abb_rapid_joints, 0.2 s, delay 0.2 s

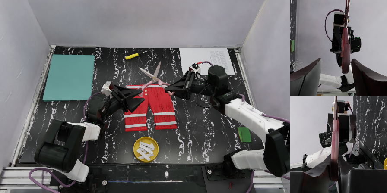R joints 19 74 44 14 -45 80, 289 -61 243, 43 88 -21, -9 -19 -98, 9. L joints -20 89 24 68 37 -104, 292 58 206, 54 -84 7, 15 17 97, 50. Camera -171 92 945, 52 -7 -85, -10 -100 2
T_ROB_R: MoveAbsJ [18.6,74.3,43.7,14.1,-45.1,79.6], vmax, fine, tool0;
T_ROB_R: g_MoveTo 9.1;
T_ROB_L: MoveAbsJ [-19.9,88.8,24.0,68.1,36.6,-103.9], vmax, fine, tool0;
T_ROB_L: g_MoveTo 49.9;

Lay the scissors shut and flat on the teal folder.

T_ROB_R: g_MoveTo 0.0;
T_ROB_L: MoveAbsJ [-20.6,88.6,25.1,69.5,35.0,-102.9], vmax, fine, tool0;
T_ROB_L: g_MoveTo 50.2;
